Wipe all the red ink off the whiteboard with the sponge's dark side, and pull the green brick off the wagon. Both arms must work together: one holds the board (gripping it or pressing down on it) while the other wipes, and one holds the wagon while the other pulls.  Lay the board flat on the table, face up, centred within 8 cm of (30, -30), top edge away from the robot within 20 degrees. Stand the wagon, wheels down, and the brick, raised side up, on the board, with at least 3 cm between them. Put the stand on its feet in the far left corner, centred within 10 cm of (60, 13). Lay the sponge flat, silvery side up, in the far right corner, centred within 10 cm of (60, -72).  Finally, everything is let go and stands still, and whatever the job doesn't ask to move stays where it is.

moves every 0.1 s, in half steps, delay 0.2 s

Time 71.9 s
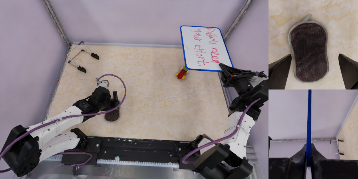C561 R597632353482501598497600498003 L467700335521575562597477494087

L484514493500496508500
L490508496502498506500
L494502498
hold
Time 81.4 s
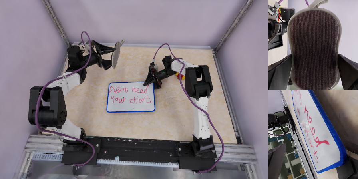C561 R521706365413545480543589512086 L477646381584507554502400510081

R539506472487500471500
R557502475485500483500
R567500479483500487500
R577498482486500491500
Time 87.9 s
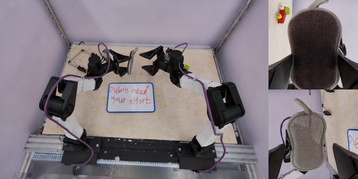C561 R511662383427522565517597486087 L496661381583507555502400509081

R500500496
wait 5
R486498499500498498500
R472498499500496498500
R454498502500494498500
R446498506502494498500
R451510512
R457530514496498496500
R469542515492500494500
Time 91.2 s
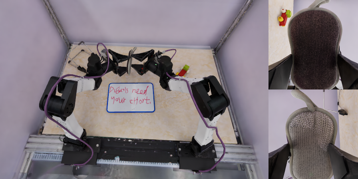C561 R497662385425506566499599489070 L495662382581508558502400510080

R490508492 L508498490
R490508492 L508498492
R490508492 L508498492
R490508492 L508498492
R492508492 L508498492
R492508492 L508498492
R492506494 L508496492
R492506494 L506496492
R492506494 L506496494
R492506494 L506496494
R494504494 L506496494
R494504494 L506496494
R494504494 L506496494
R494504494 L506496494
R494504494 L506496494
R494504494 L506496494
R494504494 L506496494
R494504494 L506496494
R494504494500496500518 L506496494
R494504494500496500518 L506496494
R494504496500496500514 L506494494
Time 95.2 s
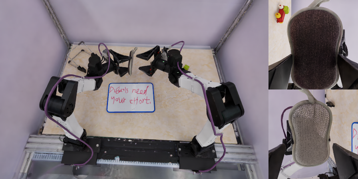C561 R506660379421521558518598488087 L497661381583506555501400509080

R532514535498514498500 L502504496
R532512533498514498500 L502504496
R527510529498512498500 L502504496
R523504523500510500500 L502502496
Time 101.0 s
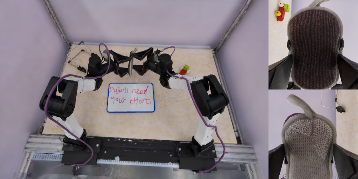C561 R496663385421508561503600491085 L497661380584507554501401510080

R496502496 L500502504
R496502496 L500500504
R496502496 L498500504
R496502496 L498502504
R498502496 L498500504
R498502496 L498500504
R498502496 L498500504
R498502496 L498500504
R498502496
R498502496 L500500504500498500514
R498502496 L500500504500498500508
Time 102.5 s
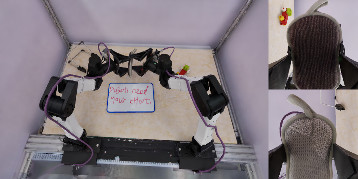C561 R496664384420509560504599490084 L496662381583507556505400505087

R502498504 L482496499490502494500
R502498504 L462496502490502494500
R502498504 L442502497498506498500
R504496506 L427506489506508504500
R506496510 L442518463521516513500
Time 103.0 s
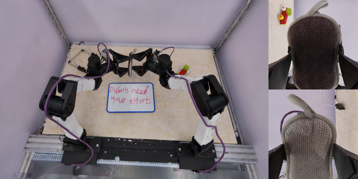C561 R495664383419509558504599490084 L493662382582508557504400508087

R513494519502510500490 L467530431533528525500
R517494523502512500490 L486546409540536532500
R515494523502510500490 L489556400544540536500
R513494519502510500490 L485564401544538538500
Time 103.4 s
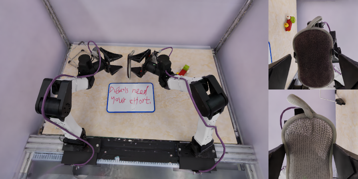C561 R494664382418509556504599489084 L483661381581506558511401496087

R509494514502506500490 L480570403544536538500
R500500508506502492490 L480572403544536540500
R492508502509496484490 L482572403544538538500
R480520497517488471490 L482572403544538538500
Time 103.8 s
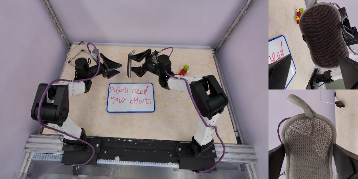C561 R494665383419510558504599490084 L481666374585509552525406475087

R468524491522482463490 L479576401542538538500
R459528486528478455490 L479576399540538538500
R453542480528476451490 L479576399540538536500
R447556472526472447490 L481578397538538534460
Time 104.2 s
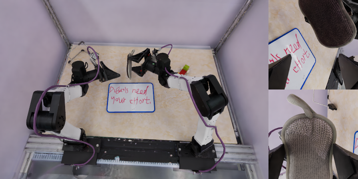C561 R494667384419515557517599497084 L477671365588514546538422451087

R447564472524472445490 L481580397536538534460
R451570476521474443490 L481580395534536533460
R455572476521474443490 L481576395536536532460
R457570476521474443490 L481576393533538531460
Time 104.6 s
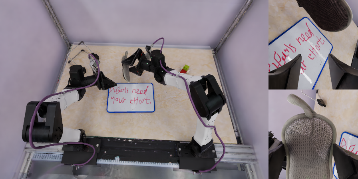C561 R487671381418528550541590517084 L472678356588523541547448429045

R459570474523474443490 L481576395533538531470
R459570474523474443490 L481576397533536529492
R461570474523476443490 L483576395531536529500
R461568476523476443490 L485584399529534527500
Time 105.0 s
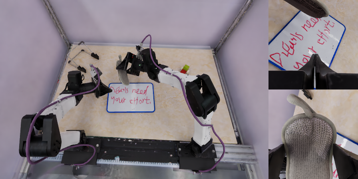C561 R481678379422542546559574533084 L468684347587531538546475415000

R465568476523476443490 L486590407527532527500
R465566478523476443490 L490606420515524517500
R467566477523476443490 L497612436504518508500
R469566477523476443490 L504602452498514500500
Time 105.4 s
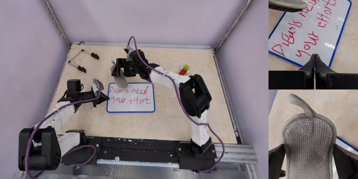C561 R476685376429555543570552549084 L464693338585539535538500407000

R469566475523476443490 L507586468498512496500
R471566475523476441490 L509560478502510492500
R471564475523478441490 L511546479502508490500
R477578479520480447490 L511540475500508490500
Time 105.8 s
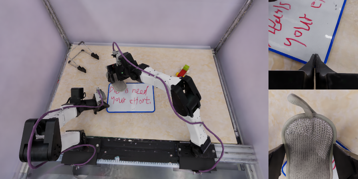C561 R470691374439566544573527562084 L463706335584543532535500406000

R483594479518482451490 L511538469498508490500
R495598484510488465490 L508536464496508490500
R502592492505494476490 L506536456496508490500
R502568496503498488490 L506526456493508488500
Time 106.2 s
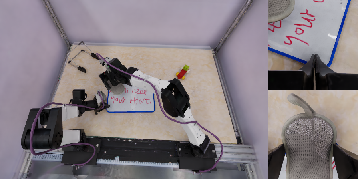C561 R466702372450574545570504571084 L463711336584543533535503406000

R498554496502498494490 L508520458493508488500
R496554494 L510518455490508490500
R494554492 L514518453487510489500
R494556492 L514518451487508489500
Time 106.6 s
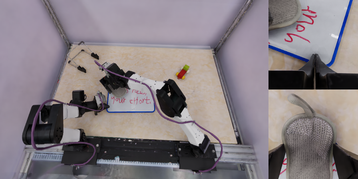C561 R467707372453575546569499572084 L462712337584542535535506407000

R496558490 L514518451485508489500
R496548492 L514518451485508489500
R496540490 L512518455482506491500
R498538490 L510518459482504495500
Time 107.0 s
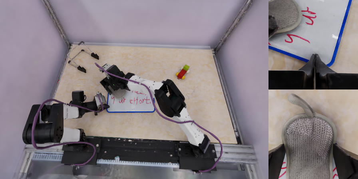C561 R467711372453575546569499572084 L463712336585539534534508406000

R498538490 L505516468482502499500
R499538488 L501516476484500501500
R499538488 L497516480484498503500
R499536488496500496490 L497516482484496503500
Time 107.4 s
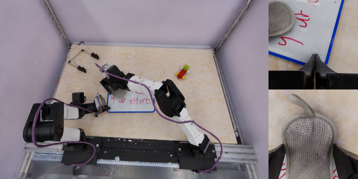C561 R467711373452574547569499572084 L464712334588536531531506405000

R501532488496500496490 L497516484486496503500
R501524486496500496490 L495516486486496503500
R503520486494500496490 L495516486486496505500
R503520486494500496490 L495516486486496505500
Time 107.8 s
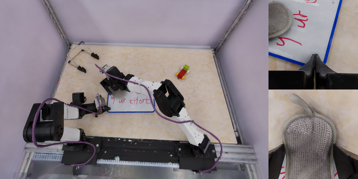C561 R466713373452574548569498572084 L464712333588536530531505405000

R503520486494500496490 L497516486486496505500
R503518488494498496490 L495516486486496505500
R503518488494498496490 L495516486486496505500
R505518488494500496490 L495516486486496505500
R505518488494500496490 L495516486486496505500
R506518490496500496490 L495516486486496505500
R506516490496500496490 L495516486488496505500
R506516490496500496490 L495516486488496505500
R506516490496498494490 L495516486486496505500
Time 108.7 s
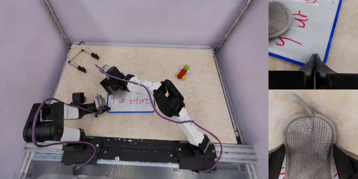C561 R466713373452574548570499572084 L464712333588536530531505405000

R506516490496498494490 L495516486488496505500
R506516490496498494490 L495516486488496505500
R506516490496498494490 L495516488488496505500
R506516490496498494490 L495516488488496505500
R506516490496498494490 L495516486488496505500
R507512478496504494490 L495516486488496505500
R506506466496510494490 L495518486486496505500
R510504454496516494490 L495518486488496505500
R515504443494520494490 L495518486488496505500
R519502435492522494490 L495518486488496505500
R525504433490522494490 L495518486488496505500
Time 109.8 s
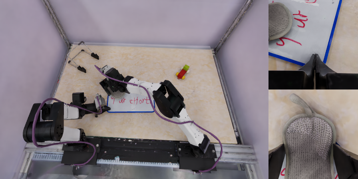C561 R466713371455572553575497566084 L464712333588536530531505405000

R533504434490524494490 L495518486488496505500
R543502440490526494490 L495518486488496505500
R574502447488526495490 L494518490488496505500
R602502455488526493490 L494518494490494506500
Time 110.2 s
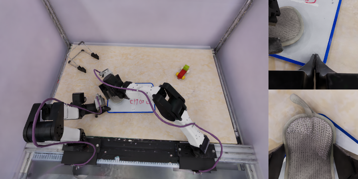C561 R467713364460571558581498558084 L465712332589535529530503405000

R629504468488528493490 L494516494490494506500
R641504484490530492490 L492516496492494506500
R644504495490530492490 L492516496492494506500
R652504507492532492490 L492516496492494506500
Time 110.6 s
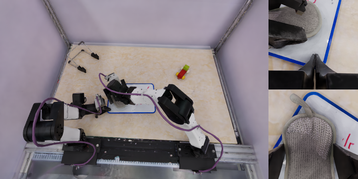C561 R476713357464572559585500553084 L465712332589535529530503405000

R659504517492534490490 L492516496492494506500
R665506521493536488490 L492516496492494506500
R667506520493536488490 L492516496492494506500
R667506520495536488490 L492516496492494506500
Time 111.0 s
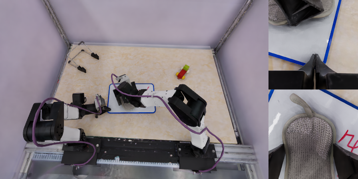C561 R492713354468572561590503543084 L465712332589535529530502405000

R661498519495532484490 L492516496492494506500
R649490515495530484490 L492516496492494506500
R615470513495524484490 L492516496492494506500
R586448508495518486490 L492516496492494506500
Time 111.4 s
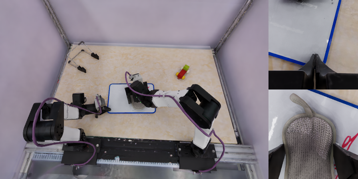C561 R508713356475573564594504533084 L465712332589535529530502405000

R547436518497506488490 L492516496492494506500
R509422532502498492490 L492516496492494506500
R453422560506484496490 L492516496492494508500
R404420584510470504490 L492516496492494506500
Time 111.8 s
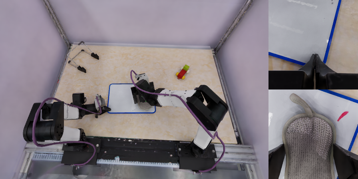C561 R516712353481577560595500530084 L465712332589535529530502405000

R366426598512460509490 L492516496492494506500
R356428599515456511490 L492516496492494506500
R368436580517462511490 L492516496492494508500
R375446562517470513490 L492516496492494508500
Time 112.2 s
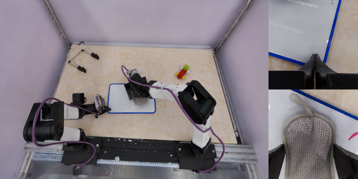C561 R502712363477581554590497543084 L465712332589535529530502405000

R400458539515480511490 L492516496492494506500
R419464530513488511490 L492516496492494506500
R447472524510492510490 L492516496492494508500
R465478520510494510490 L492516496492494508500
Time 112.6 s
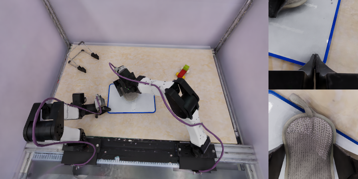C561 R488713368471579553586497552084 L465712332589535529530502405000

R475488519508494510490 L492516496492494508500
R477494519509494512490 L492516496492494508500
R477502519507494512490 L492516496492494508500
R479508517506494510490 L492516496492494508500
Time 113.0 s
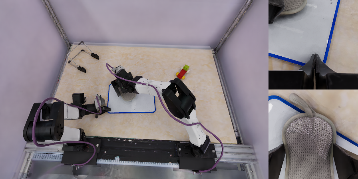C561 R486713369471579554585496552084 L465712332589535529530502405000

R505504516504502508490 L492516496492494508500
R531500517504512506490 L492516496492494506500
R563500515502522504490 L492516496492494506500
R593500516500532502490 L492516496492494508500
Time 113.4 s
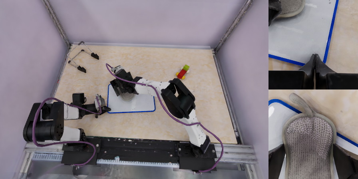C561 R484713370467576557585498552084 L465712332589535529530502405000

R615500513498540498490 L492516496492494508500
R639502514494546494490 L492516496492494508500
R657504517493552488490 L492516496492494506500
R669504522493554484490 L492518498492494508500
